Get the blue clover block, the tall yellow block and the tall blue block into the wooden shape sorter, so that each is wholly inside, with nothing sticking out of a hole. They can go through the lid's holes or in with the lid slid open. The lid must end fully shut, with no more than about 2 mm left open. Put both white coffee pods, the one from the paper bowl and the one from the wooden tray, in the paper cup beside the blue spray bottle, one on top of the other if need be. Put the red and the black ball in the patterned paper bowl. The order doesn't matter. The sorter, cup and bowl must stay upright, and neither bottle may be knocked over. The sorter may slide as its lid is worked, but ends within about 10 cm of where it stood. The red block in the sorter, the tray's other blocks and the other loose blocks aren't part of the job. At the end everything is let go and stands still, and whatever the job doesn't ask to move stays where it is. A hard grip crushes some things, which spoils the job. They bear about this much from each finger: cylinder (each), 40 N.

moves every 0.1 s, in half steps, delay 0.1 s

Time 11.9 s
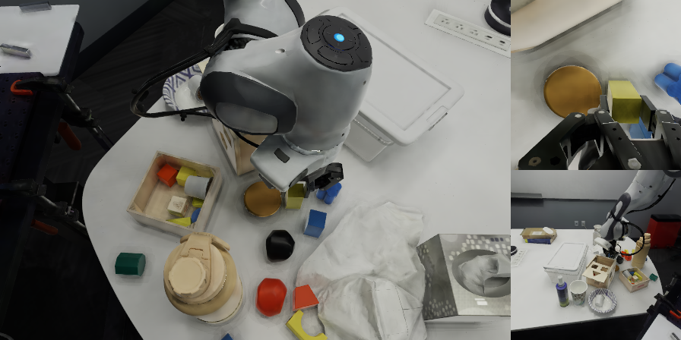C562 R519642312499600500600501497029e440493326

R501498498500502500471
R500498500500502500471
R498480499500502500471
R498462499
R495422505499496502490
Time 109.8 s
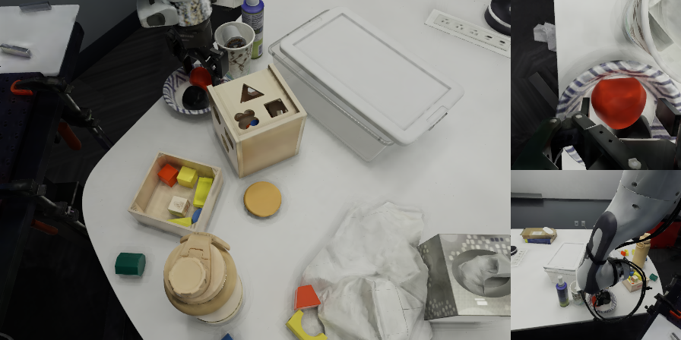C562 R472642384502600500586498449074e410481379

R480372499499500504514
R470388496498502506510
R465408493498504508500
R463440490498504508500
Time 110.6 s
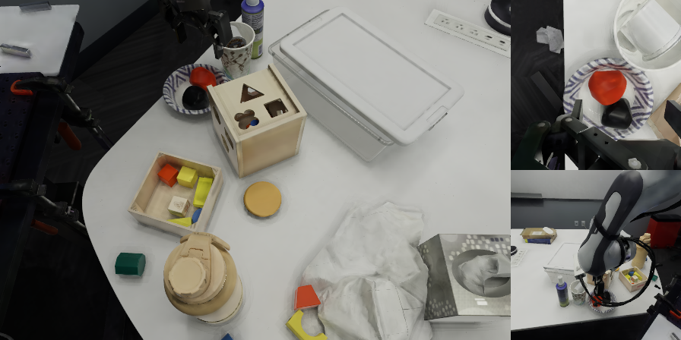C562 R472625385502600501587499450088e401470375

R479484492497504505500
R481484495
R486486498
R492490500
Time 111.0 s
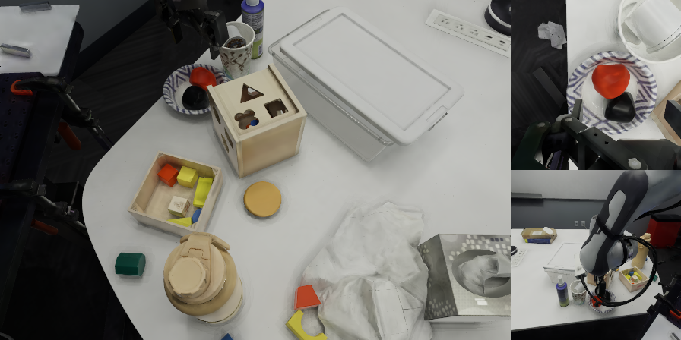C562 R470623384500600499586500449088e400468375

R498496499
hold
R504502499
R504504499
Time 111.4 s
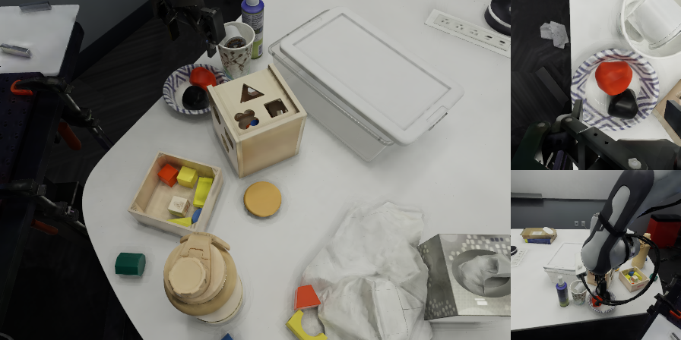C562 R469622384500600499586500449088e399467374

R504504501
R504504501
R504504501
R504504501
R504504501
R504504501
R504504501
R504504501
R504504501
R504504501
R504504501
R502504501
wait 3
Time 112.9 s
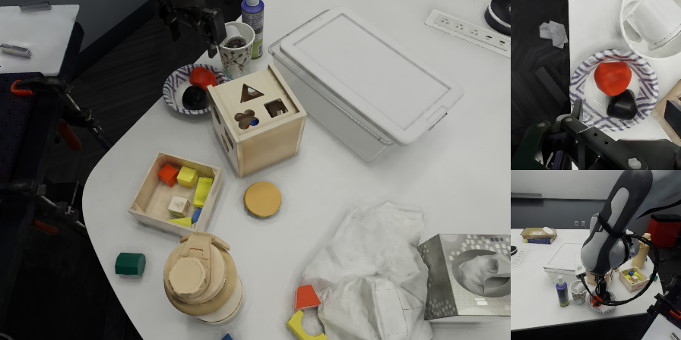C562 R469623384500600499586500449088e399468375

hold
hold
hold
hold
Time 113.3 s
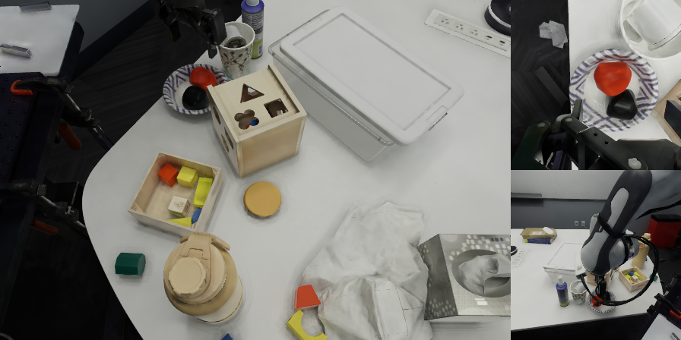C562 R469623384500600499586500449088e399468375

done
